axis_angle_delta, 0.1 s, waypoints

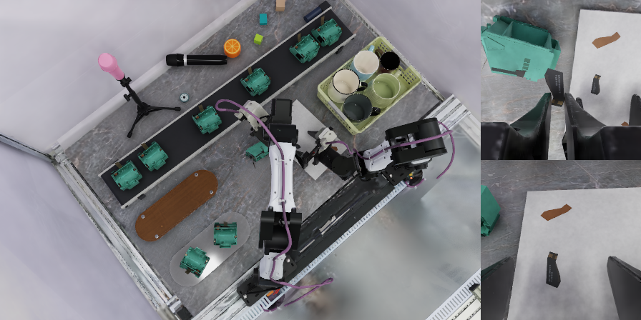R 269 -58 49, 96 15 -22, 14 -99 -8, 83. L 325 33 124, 35 0 -94, 19 -98 7, 10. Camera 138 300 1402, 15 -12 -98, -62 -78 0

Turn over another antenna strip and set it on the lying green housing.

right position: 0.7 0.0 0.1; rotation: -0.42 -0.61 -0.67 7.1; gripper: 8.3
left position: -0.9 1.5 -1.1; rotation: 0.93 0.30 0.20 4.8; gripper: 0.5
